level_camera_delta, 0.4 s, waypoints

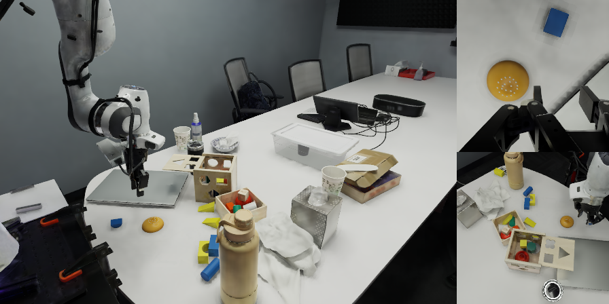R -312 531 797, -11 99 -4, -61 -4 79, 46. Camera 646, -1 44 90, 100 1 0

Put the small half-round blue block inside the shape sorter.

R433547460494540501501
